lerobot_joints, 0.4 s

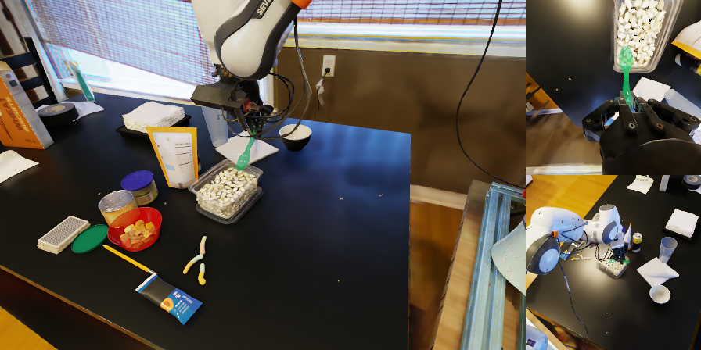R joints 22 26 -18 -112 -12 135 100, 616 2 183, 1 -28 -96, 100 8 -2, 17. Camera 201 499 515, 50 -63 -59, -80 -60 -5
{"j1.pos": 21.6, "j2.pos": 25.5, "j3.pos": -17.6, "j4.pos": -111.8, "j5.pos": -12.4, "j6.pos": 134.6, "j7.pos": 100.2, "grip.pos": 20}

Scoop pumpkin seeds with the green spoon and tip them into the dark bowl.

{"j1.pos": 24.2, "j2.pos": 30.5, "j3.pos": -19.7, "j4.pos": -105.2, "j5.pos": -14.9, "j6.pos": 131.2, "j7.pos": 106.3, "grip.pos": 0}
